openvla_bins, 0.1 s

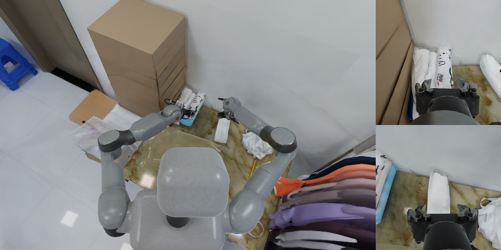R 256 -34 1465, 5 21 98, 97 23 -10, 89. L 9 -106 1449, 33 -20 92, 88 43 -22, 76. Camera 1359, 2 -50 -87

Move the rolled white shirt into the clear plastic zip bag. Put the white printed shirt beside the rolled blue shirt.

127 130 135 128 128 128 255 130 128 136 128 128 128 214
